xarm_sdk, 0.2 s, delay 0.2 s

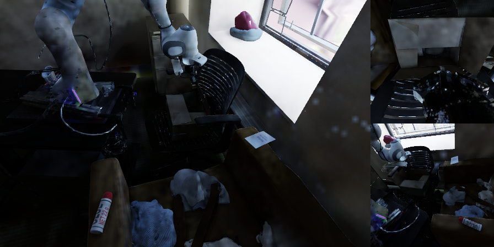R 545 224 232, 13 9 -99, -21 98 6, 0. Camera 541 -798 868, -3 73 -68, 100 5 0
arm.set_servo_cartesian([545.1, 223.6, 231.6, 176.4, 8.4, -168.7])
arm.set_gripper_position(3)

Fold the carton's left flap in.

arm.set_servo_cartesian([530.1, 341.1, 253.4, 168.0, 7.4, -172.5])
arm.set_gripper_position(0)
